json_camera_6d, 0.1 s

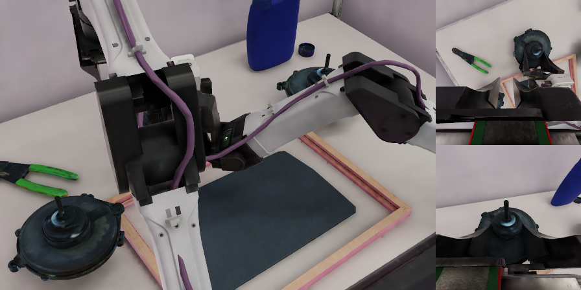R -89 -83 991, -29 -63 72, 96 -20 21, 72. L -181 -125 835, -14 22 96, 97 -17 18, 32. Camera 705, 0 -73 -68
{"right": {"position": [-0.089, -0.083, 0.991], "rotation": [-0.018, -0.749, -0.662, 0.957, -0.204, 0.206], "gripper": 0.072}, "left": {"position": [-0.181, -0.125, 0.835], "rotation": [-0.200, -0.961, 0.191, 0.970, -0.166, 0.180], "gripper": 0.032}}

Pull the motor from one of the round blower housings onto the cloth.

{"right": {"position": [-0.125, -0.068, 0.921], "rotation": [0.107, -0.752, -0.650, 0.940, -0.138, 0.313], "gripper": 0.058}, "left": {"position": [-0.181, -0.125, 0.834], "rotation": [-0.200, -0.961, 0.191, 0.970, -0.166, 0.180], "gripper": 0.031}}
